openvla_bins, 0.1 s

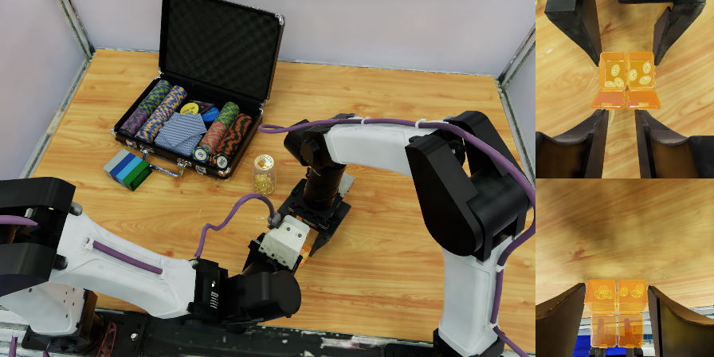R 65 122 760, -12 70 70, 84 44 -30, 56. L 24 154 706, 45 -34 83, 84 47 -26, 25. Camera 719, 0 -55 -84

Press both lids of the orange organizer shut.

128 128 128 128 128 128 157 130 125 131 131 130 127 72
